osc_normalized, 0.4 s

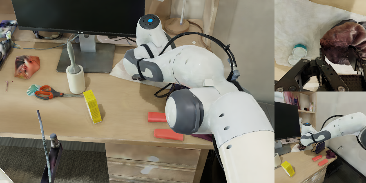R 882 83 48, 39 -6 -92, 20 98 2, 46. Camera -137 266 936, 70 -10 -71, -14 -99 0

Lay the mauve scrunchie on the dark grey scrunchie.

[-0.027, 0.000, 0.085, -0.004, 0.003, 0.002, -0.04]
